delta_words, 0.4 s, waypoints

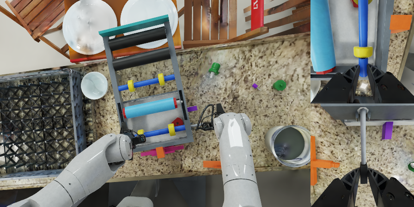R 156 1009 -73, -1 100 0, -20 0 98, 16. L -215 985 -148, 1 100 0, 20 0 -98, 22. Camera 1101, -12 99 0, 99 12 0

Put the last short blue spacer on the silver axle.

R right 1 tipaway 0 close 16 L down 19 tipaway 0 close 22
